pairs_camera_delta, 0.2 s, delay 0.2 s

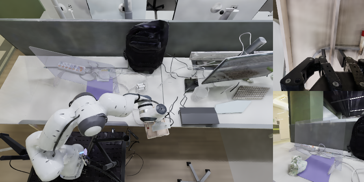R 152 259 1088, 0 44 90, -98 16 -8, 33. Camera 1106, -1 -44 -90

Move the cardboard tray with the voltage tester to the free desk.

position x=-1 y=+1 z=+0 rotation rx=-0.2 ry=-0.1 rz=-0.1 grip=-33
